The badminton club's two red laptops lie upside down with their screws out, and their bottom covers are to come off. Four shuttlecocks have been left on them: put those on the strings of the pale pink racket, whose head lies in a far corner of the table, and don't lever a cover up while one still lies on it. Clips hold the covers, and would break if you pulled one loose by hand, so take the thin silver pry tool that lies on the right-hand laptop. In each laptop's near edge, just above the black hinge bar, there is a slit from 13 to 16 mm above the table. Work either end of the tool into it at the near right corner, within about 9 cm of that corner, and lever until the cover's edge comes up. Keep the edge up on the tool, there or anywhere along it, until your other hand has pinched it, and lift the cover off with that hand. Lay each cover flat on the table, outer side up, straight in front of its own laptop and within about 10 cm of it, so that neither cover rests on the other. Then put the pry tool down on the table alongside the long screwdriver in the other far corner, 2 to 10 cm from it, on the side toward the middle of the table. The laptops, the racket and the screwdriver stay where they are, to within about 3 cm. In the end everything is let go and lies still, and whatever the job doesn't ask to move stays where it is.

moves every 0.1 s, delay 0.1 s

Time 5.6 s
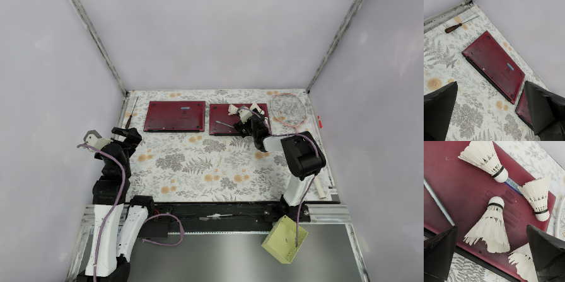C559 R542727414473543586579458545087 L414667356462521590567439543088

R506518493496503499500
R506517492496502499500
R507517492496502499494
R506517492496502499494
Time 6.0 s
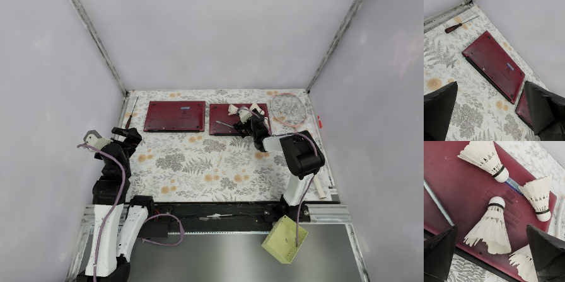C559 R542728415473543586579458545086 L414667356462521590567439543088

R506518491496502499488
R506517492496502499488
R505512494497502500488
R503504498499502501488
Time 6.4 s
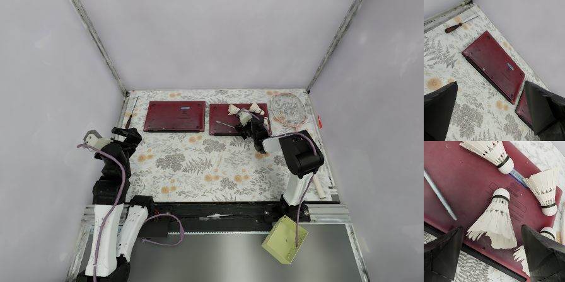C559 R543732412475546585579459546070 L414667356462521590567439543088

R502499500500501501488
R501498501500501501488
R501498501500501501488
R500498501500500500488
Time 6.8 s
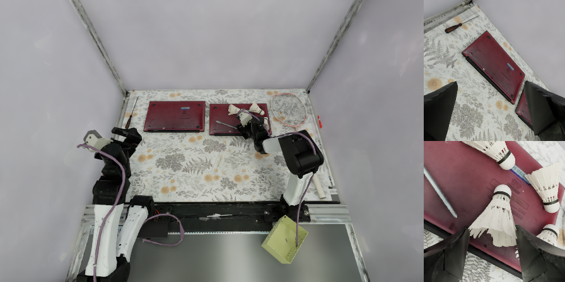C559 R543732412475546585579459545055 L414667356462521590567439543088

R500498500500500500488
R500499500500500500488
R500499500500500500488
R500499500500500500494
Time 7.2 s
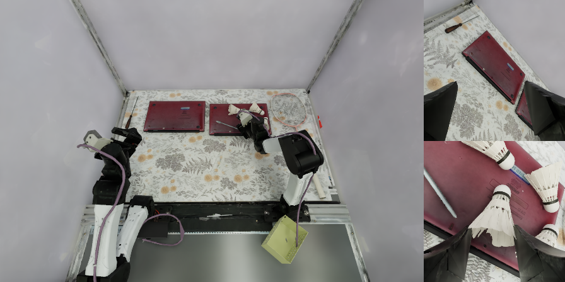C559 R543732412475546585580459545052 L414667356462521590567439543088

R500499500500500500494
R500499500500500500494
R500499500500500500504
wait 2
R500489498
R501480497
R505466496500501500500
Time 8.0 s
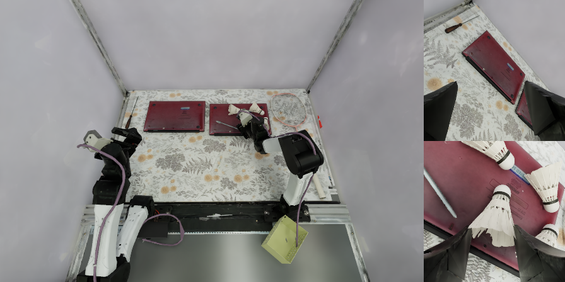C559 R543732412475547585579459545052 L414667356462521590567439543088

R508452498501502500500
R516442506502506501500
R524438514502510501500
R534450520500514500500
